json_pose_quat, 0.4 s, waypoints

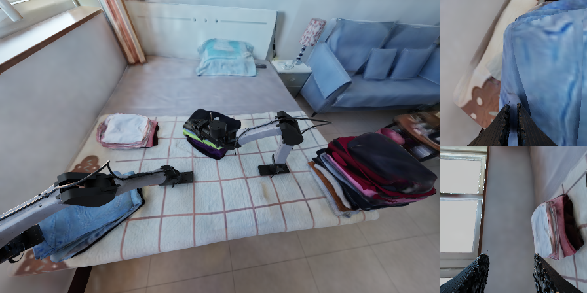R 205 184 268, 73 68 -8, -3 -8 -100, 40. L -213 793 148, 32 48 -82, 48 -83 -30, 9. Camera -272 124 758, 54 -12 -83, -12 -99 6
{"right": {"position": [0.205, 0.184, 0.268], "rotation": [0.620, -0.678, 0.280, -0.279], "gripper": 0.040}, "left": {"position": [-0.213, 0.793, 0.148], "rotation": [0.209, -0.930, -0.206, -0.220], "gripper": 0.009}}

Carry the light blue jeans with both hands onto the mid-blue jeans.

{"left": {"position": [-0.205, 0.788, 0.127], "rotation": [0.179, -0.934, -0.215, -0.223], "gripper": 0.003}}
